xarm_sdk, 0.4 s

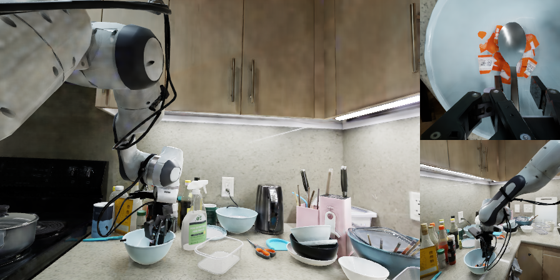R 641 167 63, -1 14 -99, 99 -13 -2, 38. Camera -26 -294 378, 92 38 8, 37 -93 4
arm.set_servo_cartesian([640.6, 166.5, 62.6, -178.6, -7.9, 82.3])
arm.set_gripper_position(367)

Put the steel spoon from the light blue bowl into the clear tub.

arm.set_servo_cartesian([643.3, 168.1, 48.9, -179.9, -8.3, 82.1])
arm.set_gripper_position(359)
